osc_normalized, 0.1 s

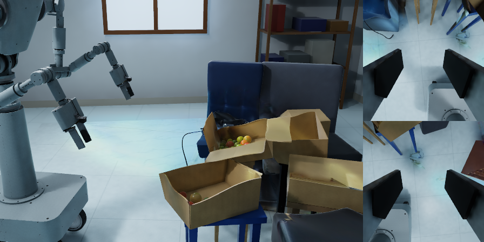R 543 -383 420, 40 0 -92, 1 -100 0, 62. L 540 300 421, 40 1 -92, 1 -100 0, 59. Base. Head 0 49. Camera 1141 -1721 1027, -14 93 -34, 99 15 0

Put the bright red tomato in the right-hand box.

[0.000, 0.000, 0.000, 0.000, 0.000, 0.000, -0.42, 0.000, 0.000, 0.000, 0.000, 0.000, 0.000, -0.31, 0.028, 0.013, 0.000, 0.000, 0.000]
